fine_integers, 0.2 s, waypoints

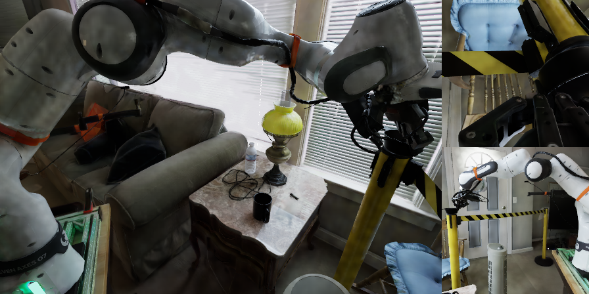R 862 -221 497, 55 -14 -82, 52 83 20, 7. Camera 263 -466 733, 34 83 -45, 92 -39 -1
86246,-22117,49671,7793,24186,449,658

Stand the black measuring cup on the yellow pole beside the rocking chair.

86091,-22042,49563,7819,24264,458,298
